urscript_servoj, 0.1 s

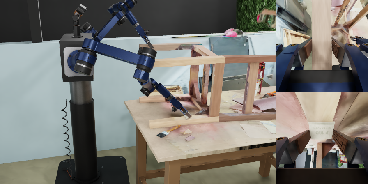R joints -22 63 -86 -156 -56 97, 637 -182 61, 70 6 -71, -8 100 0, 54. L joints -42 36 -103 84 -88 108, 459 214 426, 57 0 -82, 0 -100 0, 41. Torso joints 148. Base. Camera 97 -1853 842, 12 93 -34, 99 -13 0
servoj([-0.3851, 1.0960, -1.4983, -2.7296, -0.9755, 1.6938]) # right
rq_move(72) # right
servoj([-0.7336, 0.6369, -1.8042, 1.4588, -1.5414, 1.8889]) # left
rq_move(117) # left
set_torso([0.148])
set_base([0.000, 0.000, 0.0000])

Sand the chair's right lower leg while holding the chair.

servoj([-0.4036, 1.0718, -1.5687, -2.7624, -1.0146, 1.7247]) # right
rq_move(84) # right
rq_move(180) # left
set_base([0.000, 0.000, -0.0005])
